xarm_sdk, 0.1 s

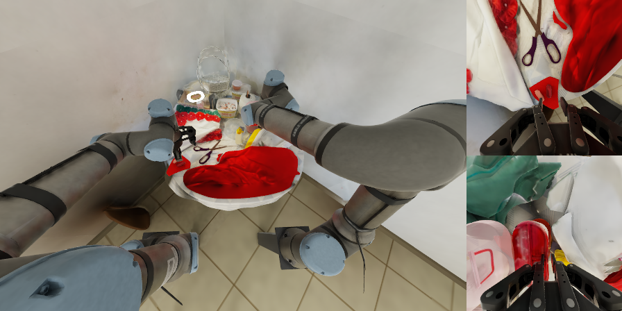R 625 -200 90, 6 -1 -100, -100 -2 -6, 19. L 419 240 106, -4 11 -99, -94 -34 0, 44. Camera 78 -5 762, 46 -4 -89, -3 -100 3
right.set_servo_cartesian([625.4, -200.0, 89.6, -176.7, -0.5, -89.0])
right.set_gripper_position(182)
left.set_servo_cartesian([419.4, 239.9, 106.2, 180.0, 6.8, -70.0])
left.set_gripper_position(431)

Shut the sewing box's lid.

right.set_servo_cartesian([626.0, -200.3, 105.3, -176.8, -0.4, -88.8])
right.set_gripper_position(171)
left.set_servo_cartesian([419.7, 239.9, 106.3, 180.1, 6.7, -70.0])
left.set_gripper_position(438)
